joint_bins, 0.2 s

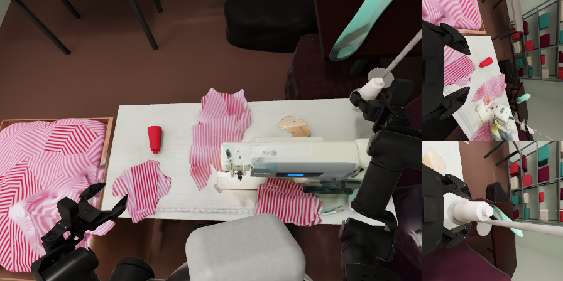R joints -28 -17 -17 -97 2 67 19, 638 -464 214, 81 -11 -57, -14 -99 -1, 71. L joints 33 9 60 -141 1 44 -76, 276 437 235, 75 -32 -58, -41 -91 -3, 92. Camera 150 -9 1072, 34 13 -93, 3 -99 -13

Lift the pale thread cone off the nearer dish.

127 128 128 128 127 130 128 84 128 128 128 128 128 128 128 255
